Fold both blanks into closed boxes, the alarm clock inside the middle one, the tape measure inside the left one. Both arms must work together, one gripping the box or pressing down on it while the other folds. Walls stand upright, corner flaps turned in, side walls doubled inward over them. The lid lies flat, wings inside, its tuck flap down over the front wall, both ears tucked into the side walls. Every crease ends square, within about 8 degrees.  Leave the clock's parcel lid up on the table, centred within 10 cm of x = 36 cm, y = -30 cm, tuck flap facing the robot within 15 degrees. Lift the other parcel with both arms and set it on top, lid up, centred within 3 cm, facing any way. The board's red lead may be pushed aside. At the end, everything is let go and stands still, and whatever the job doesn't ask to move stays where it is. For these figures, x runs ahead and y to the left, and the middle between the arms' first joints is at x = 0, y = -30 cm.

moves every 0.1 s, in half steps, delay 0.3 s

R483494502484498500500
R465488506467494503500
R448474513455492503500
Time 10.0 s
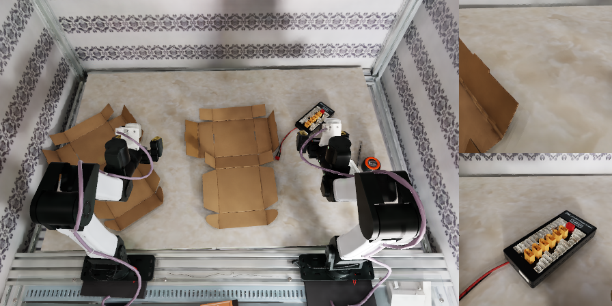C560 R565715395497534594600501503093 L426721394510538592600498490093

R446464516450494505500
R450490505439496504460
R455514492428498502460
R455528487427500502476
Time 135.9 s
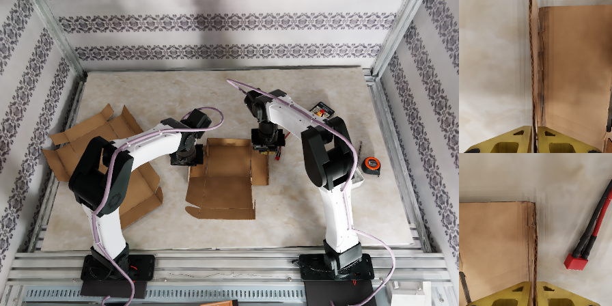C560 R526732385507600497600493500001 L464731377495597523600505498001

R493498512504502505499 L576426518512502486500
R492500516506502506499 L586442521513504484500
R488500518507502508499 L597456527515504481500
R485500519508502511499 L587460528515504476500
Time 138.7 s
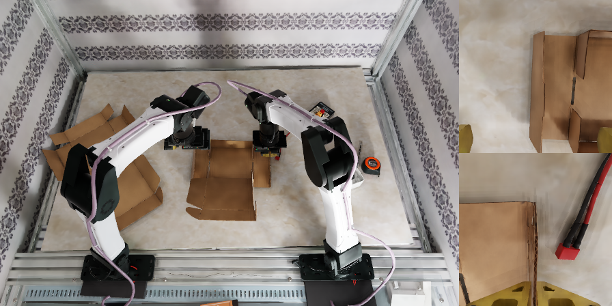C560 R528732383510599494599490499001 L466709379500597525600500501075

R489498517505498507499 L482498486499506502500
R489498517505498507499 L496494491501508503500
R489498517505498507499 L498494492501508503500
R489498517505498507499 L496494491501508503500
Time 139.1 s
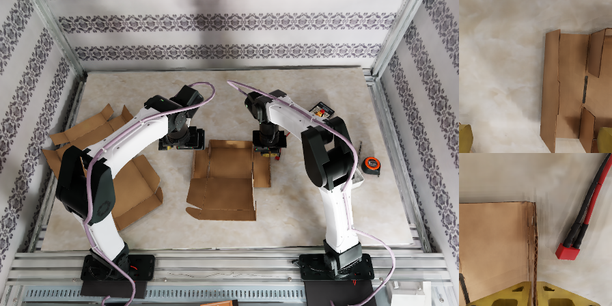C560 R528732383510599494600490499001 L463709379500597524600500501075

R489498517505498507499 L495494493501506503500
R489498517505498507499 L495494493501506503500
R489498517505498507499 L495494493501506503500
R489498517505498507499 L495494493501506503500
R489498517505498507499 L495494493
R489498517505498507499 L495496493
R489498517505498507499 L495496493
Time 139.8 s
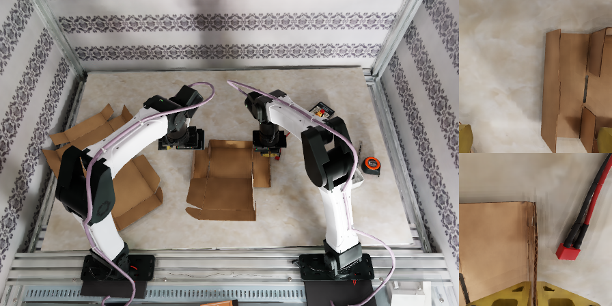C560 R528732383510599494600490499001 L463709379500597524600501499075

R489500517505498507499 L495500493
R489498517505498507499 L495504493
R489498517505498507499 L497508494
R489498517505498507499 L497506496
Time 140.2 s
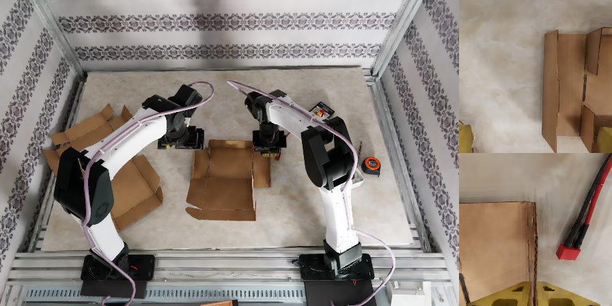C560 R528732383510599494600490499001 L463707379500597526600500497075

R492498516506498506499 L499504497
R498498512
R507498504
R513498498499498493499
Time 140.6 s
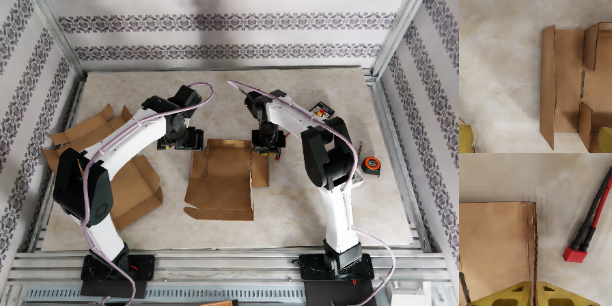C560 R526732384506600496600494498001 L463708378500597525600501497075

R511498497499498493499
R511498497499498493499
R511498497498498495499
R511498497
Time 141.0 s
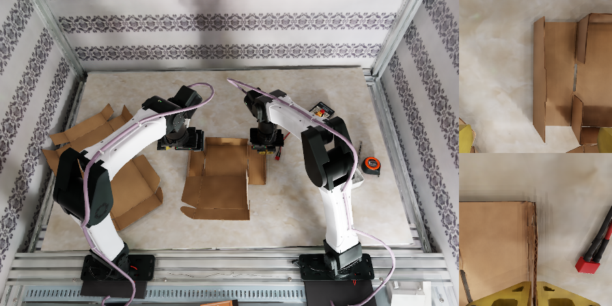C560 R524732386503600498600497499001 L463708378500597525600501497075

R511498497
R509498496
R506498497
R504498497
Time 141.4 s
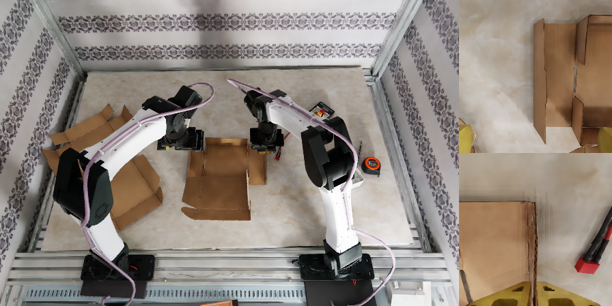C560 R525732385504600498600496500001 L463708378500597525600501497075

hold
hold
hold
hold
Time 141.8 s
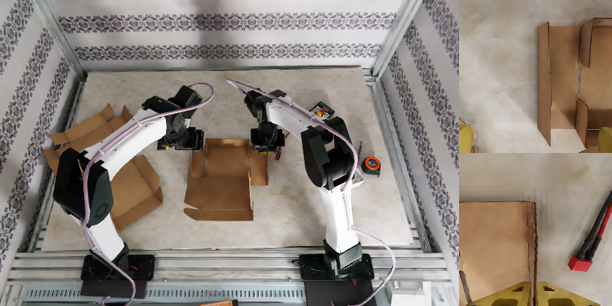C560 R526732385506600498600494500001 L463708378500597525600501497075

hold
L506530497
L514558491
L517568493
L522568505
L526570516507496495500
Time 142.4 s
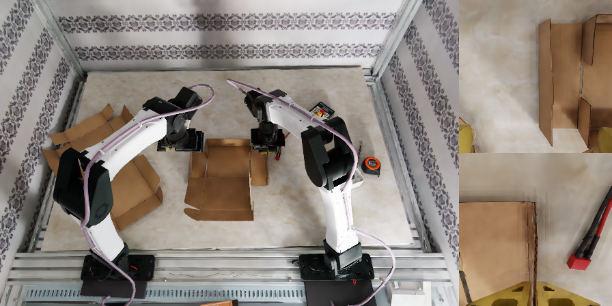C560 R526732385506600497600494500001 L463712375499598522600502496075

L521558520506494497500
L515534522505496498500
L510510524506496497500
L505520521505496498500
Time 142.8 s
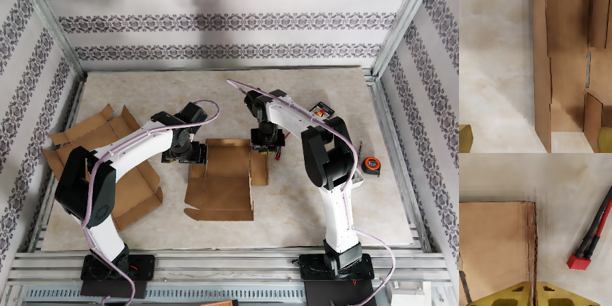C560 R526732385506600497600494500001 L464720373499598522600502496075

L500536518504496497500
L499540515
L497544514
L500542516
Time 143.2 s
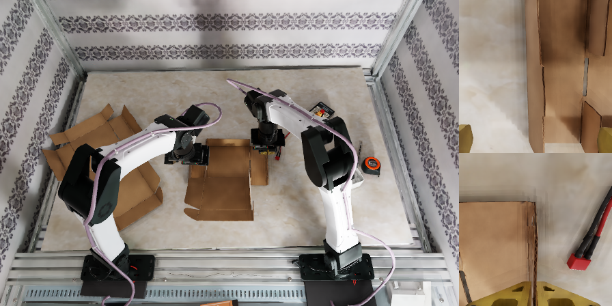C560 R526732385506600497600494500001 L466723374500597523600501496075

L500542518
L499536515
L495530518503496499471
L491528518503496499471
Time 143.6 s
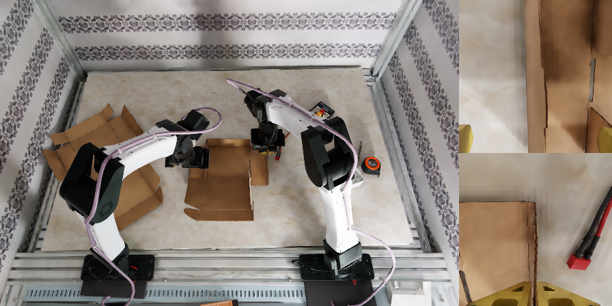C560 R526732385506600497600494500001 L465727374500597523600501496075

L486528518502494501484
L484528517
L489522517
L492518514
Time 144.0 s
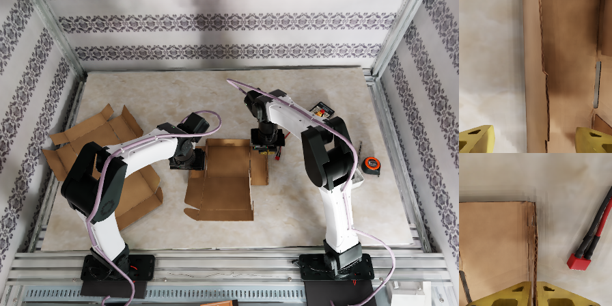C560 R526732385506600497600494500001 L465730374500597524600501496047

L493516512
L493516512
L493516512
L493514512
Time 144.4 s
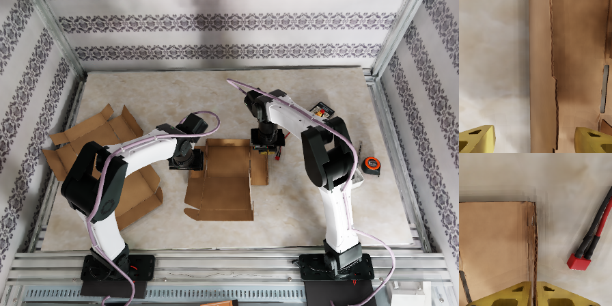C560 R526732385506600497600494500001 L464731374500597524600501497046

L494512511500498500460
L495506509500500500460
L499502506501500498475
hold
hold
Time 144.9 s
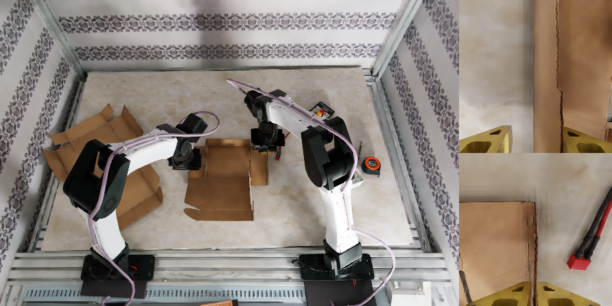C560 R526732385506600497600494500001 L463733375499597524600501498014

hold
hold
L502500501
L504498500
hold
L503498499
L503498499
L504498500
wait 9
L508470502503502499500
L515444506505502498500
L522430505
L530424500
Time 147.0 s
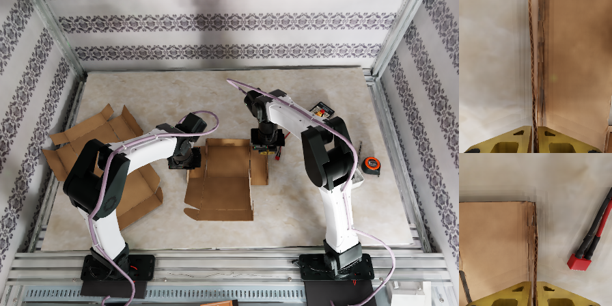C560 R526732385506600497600494500001 L463733376499597524600501499001

L535432494
R495500497 L542436493502500496500
R493500496 L552444492
R491500495 L558452493501500494500
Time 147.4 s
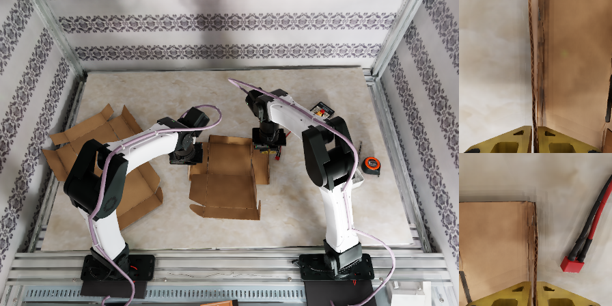C560 R527732386507600498600493499001 L465727377498597525600503498001

R488500496 L557468492502500492500
R487500495499500506499 L558482493501500489500
R486500497499500506499 L562488495501500485500
R486500497499500506499 L567488497502500483500
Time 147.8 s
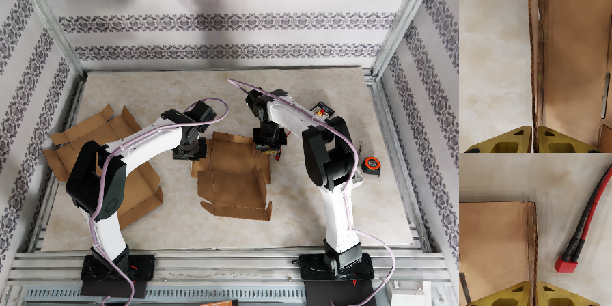C560 R528732386509600498600491499001 L468720377494597525600507498001

R485500499499500506499 L572488498503500481500
R485500499499500506499 L576488498502502479500
R485500499501500507499 L575488499502502476500
R484500500501502507499 L572488502503502474500
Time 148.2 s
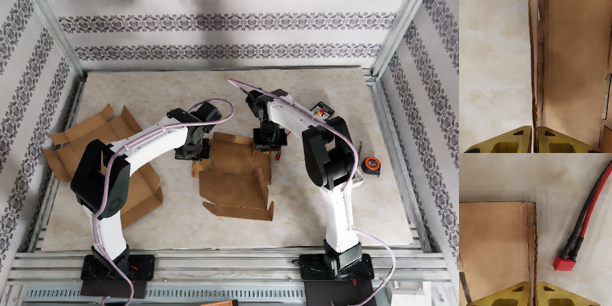C560 R528732385510600498600490500001 L469720376489596524599512498001

R484500500501502507499 L570488501503502472500
R483500498501502507499 L565492501503500472500
R483500498501502507499 L561494501501500473500
R483500498501502507499 L561494501501500473500
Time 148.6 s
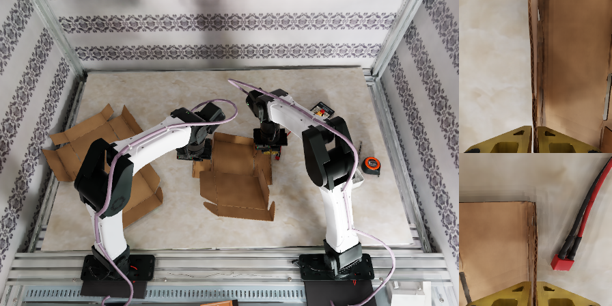C560 R529732385510599497599490500001 L469720376487596524599514498001

R483500498499502506499 L561494501502500471500
R483500498501502507499 L561494501502500471500
R483500498501502507499 L561494501502500471500
R482500500501502507499 L561494501501500473500
R483500498500500509499 L561494501502500471500
R483500498501502507499 L561494501502500471500
R483500498499502506499 L561494501502500471500
R483500498501502507499 L545496501501500489500
R483500498501502507499 L531498501502500505500
R482500500501502507499 L531498501
R483500498501500507499 L523500499502500510500
R485500499501500507499 L517500498502498513500
R485500499499500506499 L515500497502498522500
R487500500499498506499 L513504498503498524500
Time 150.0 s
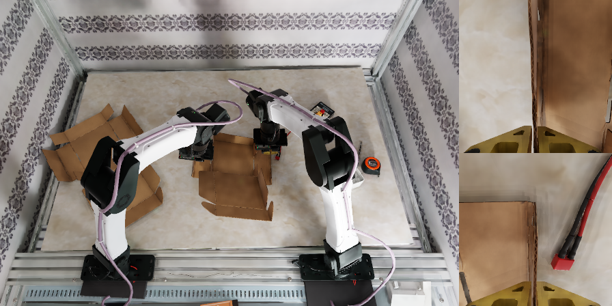C560 R529732385510599497600490499001 L469721377479595524598522497001

R488500501 L511504497504498527500
R490500502 L511504497505498528500
R495500502 L513502498505498530500
R496500503 L513502498505498532500
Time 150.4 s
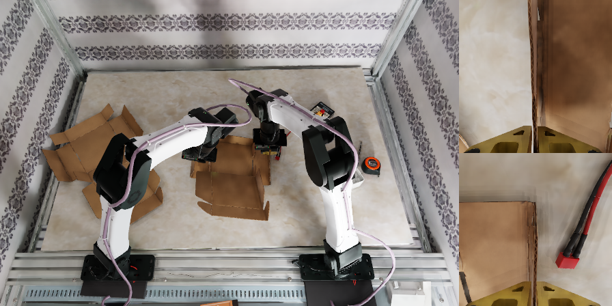C560 R528732385508600496600492498001 L469723377467591524594535496001

R496500503 L511500497505498532500
R496500503 L509502496505498532500
L509498496505496521500
R504500502 L505496496504496509500
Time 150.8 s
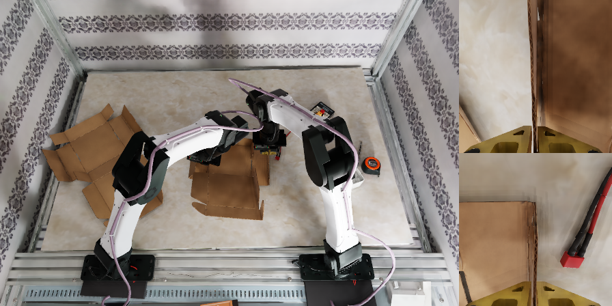C560 R527732385506600496600494498001 L470726377450583524585553496001

R504500500 L504496493
R507500499 L506496494
R506500501 L506496494
R506500501 L506496494
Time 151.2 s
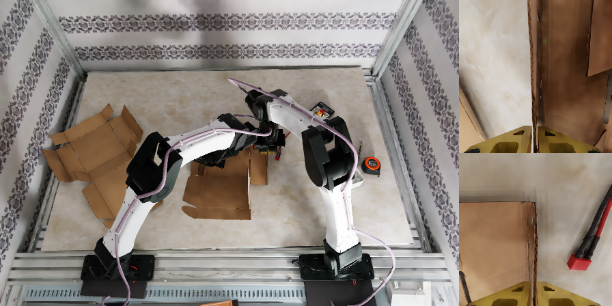C560 R526732385505600497600495498001 L470726377443578525580560496001

R507500499 L506496494
R508500498 L506496494
R508500498 L505496496
R508500498 L505496496
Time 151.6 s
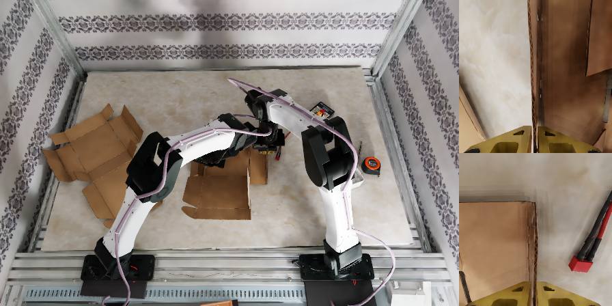C560 R526732386505600497600495499001 L470726377443578525580560497001

R508500498 L505498498
R510500498 L505498498
R510500498 L504498500
R508500498 L504498500
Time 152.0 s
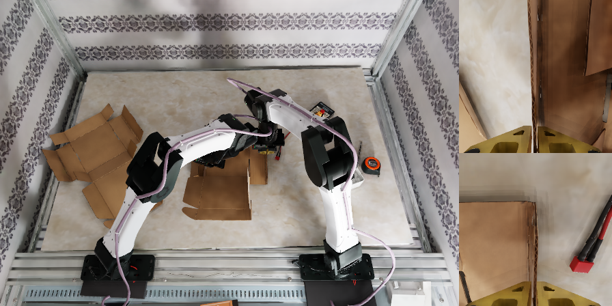C560 R525732386505600498600495500001 L470726377443578525580560498001

R508500498 L504498500
R508500498 L504498500
R508500498
R507500499
R507500499
R505500498
R505500498
R504500500
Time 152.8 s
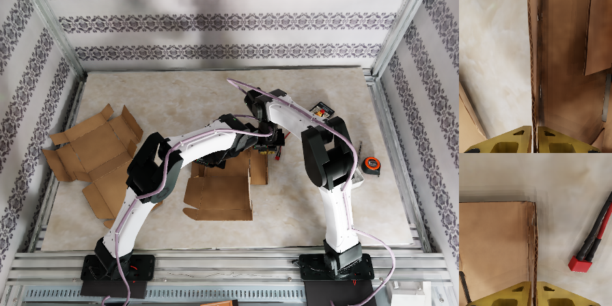C560 R526732385506600497600494500001 L471726376443578525581559499001

R504500500
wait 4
L505492503501500485500
L512484502501500469500
L515480501500500457500
L516476504500500453500
R496502500 L514482503499500454500
R496500500 L512488504499500459500
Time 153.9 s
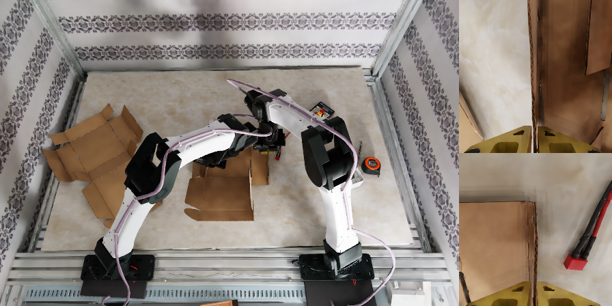C560 R526732385507600497600493500001 L472725376450583525585552499001

R496502500 L507492504499500459500
L507494504499500459500
L509496505500500457500
L512496504500500457500
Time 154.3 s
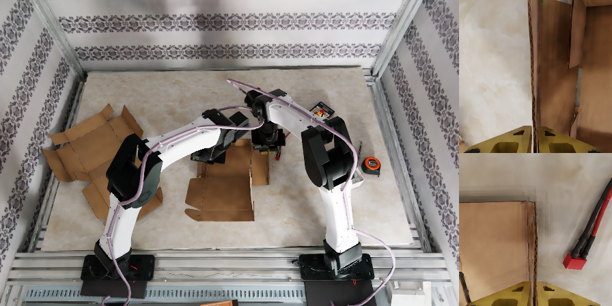C560 R526732385507600497600493500001 L475721376468592525594533499001

L513498505499500456500
L516502504499500454500
L507504504498500470500
L498504504499500486500
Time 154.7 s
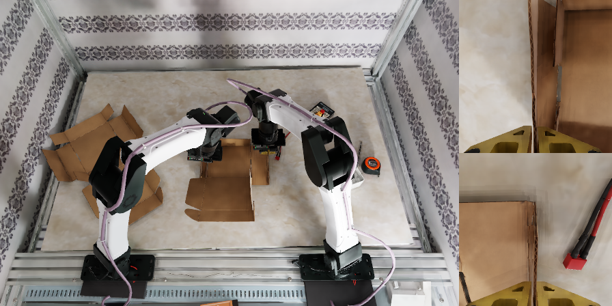C560 R526732385507600497600493500001 L477720376487596525599513499001

L494506503
L495506504499502497500
L495506504
L493506505
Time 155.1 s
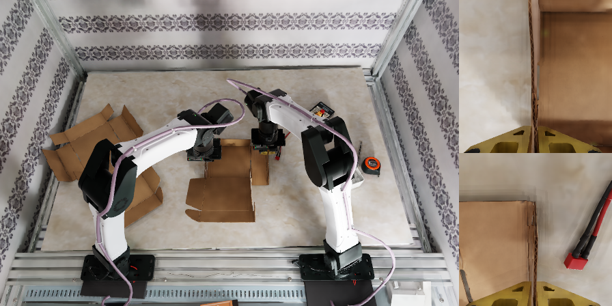C560 R526732385507600497600493500001 L479719376497597525600503499001

L493506505
L493506505
L493506505
L493506505
L495506504
L496506503
L496506503
L496504503
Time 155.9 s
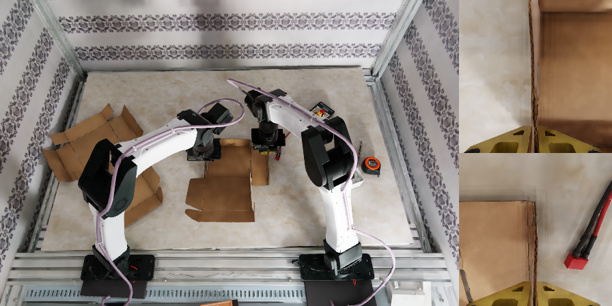C560 R526732385506600497600494500001 L478719376498597525600503499001

L499504502
L499504502
L497504501
L497504501500500500524
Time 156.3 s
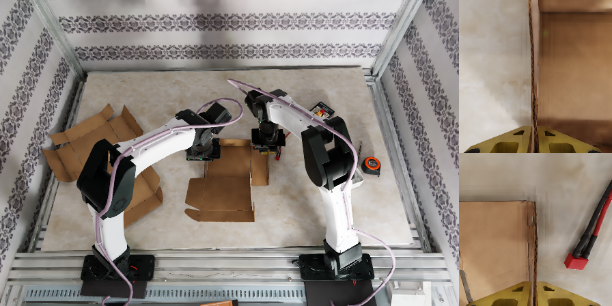C560 R526732385506600496600494500001 L478719376499597525600501498001

L497504501500500500524
L496504500499498502516
R509498500 L488500496497498505500
R509498500501500494499 L489500494497496505500
R510498498501500494499 L489500494497496505500
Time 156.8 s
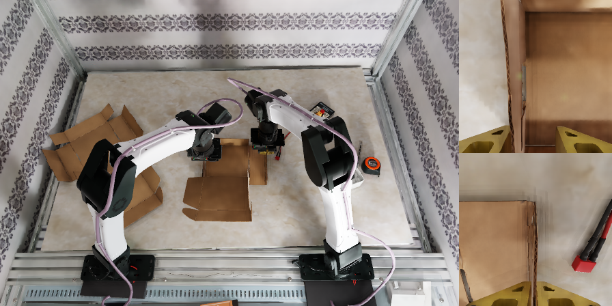C560 R525732385504600497600496499001 L480720376502597526600499497023

R509498500 L490464497498496504516
R507498499 L494426499500496504516
R507498499 L484406500501498503540
R507498499 L471406498501498503537
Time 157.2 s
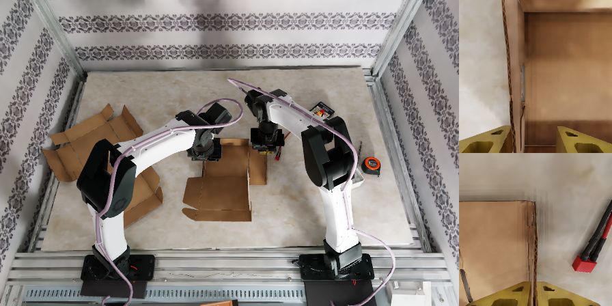C560 R525732385504600497600496499001 L480720376502597526600499497027

R507498499 L438448485497498505521
R507498499 L426470481496498507500
R507498499 L428486482
R507498499 L447496481495502504500
